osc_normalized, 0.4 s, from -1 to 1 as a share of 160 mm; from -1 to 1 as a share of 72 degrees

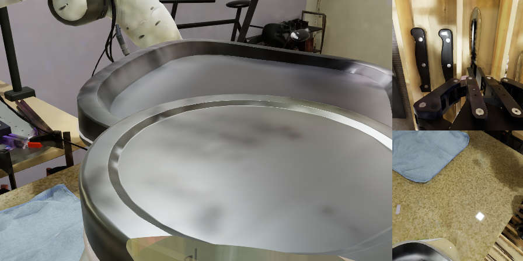R 493 516 -127, 0 0 -100, 100 -3 0, 11. Camera 1087 -305 530, -62 66 -42, 73 68 0

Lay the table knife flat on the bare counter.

[-0.002, 0.053, 0.317, -0.002, 0.002, 0.001, 1.00]
